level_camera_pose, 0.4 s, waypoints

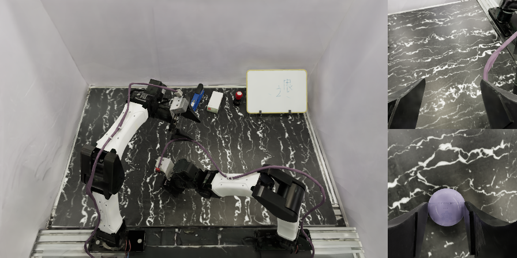R -98 931 331, -75 60 27, 34 0 94, 50. L 7 726 460, 95 22 -23, -24 1 -97, 79. Camera 975, 0 84 54, 100 0 0
R475733333425560527534500594050 L502682365595522477476501403079

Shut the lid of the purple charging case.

R476733333425561527534500594038 L502682365595522477476501403080
